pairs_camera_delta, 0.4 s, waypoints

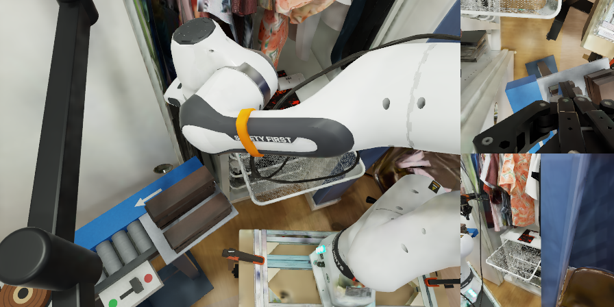R -30 -12 762, 7 52 85, 33 79 -51, 0. Camera 968, 0 -45 -89

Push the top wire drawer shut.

position x=+104 y=-21 z=+63 rotation rx=-0.6 ry=+17.0 rz=+17.1 grip=+1
